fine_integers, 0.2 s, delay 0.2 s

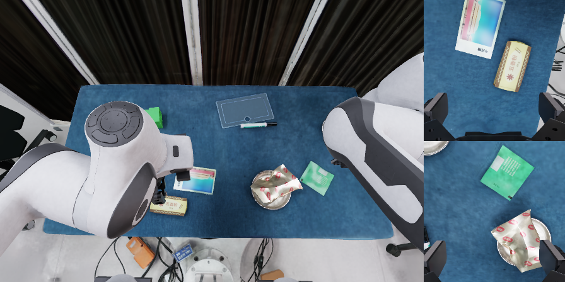R 416 -339 261, 1 2 -100, -100 0 -2, 85. L 324 108 265, 3 2 -100, -99 -14 -3, 85. Camera 185 -20 861, 37 0 -93, 2 -100 0
41632,-33919,26104,-22071,21979,85,8495,32432,10827,26502,-23429,20407,-167,8500

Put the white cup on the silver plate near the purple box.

46799,-39350,22441,-22371,21908,28,8495,32696,3166,23102,-24282,19305,-364,8500
